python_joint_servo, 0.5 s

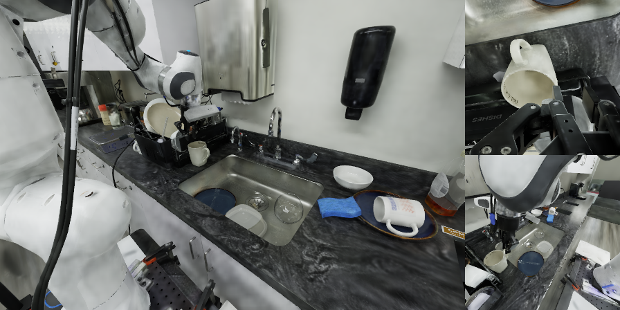R joints 26 0 2 -128 20 140 -65, 489 310 184, 8 30 -95, -98 19 -2, 28. Camera 23 -374 489, 65 61 -45, 66 -75 -5
arm.servo_j([0.462, 0.008, 0.038, -2.236, 0.345, 2.436, -1.140])
arm.gripper.move(0.028)

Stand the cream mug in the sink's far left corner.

arm.servo_j([0.474, 0.105, 0.051, -2.180, 0.404, 2.491, -1.271])
arm.gripper.move(0.027)
